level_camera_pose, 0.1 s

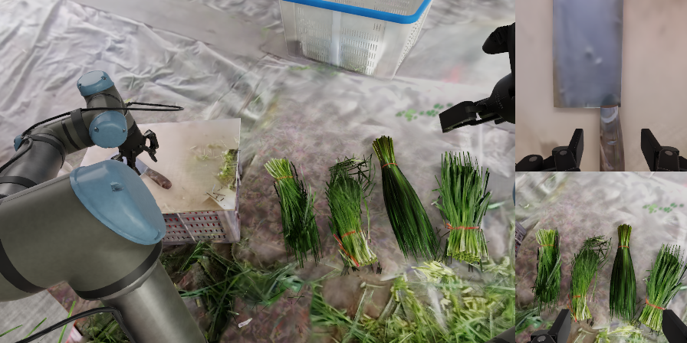R 329 442 406, -4 88 48, 99 -1 10, 88. L -431 730 599, -1 100 0, 65 1 76, 60. Camera 1046, -9 80 60, 99 11 0
R582610352496588548599499510088 L392682400499600500565501576060

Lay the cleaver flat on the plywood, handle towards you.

L392689400499600500565501576060
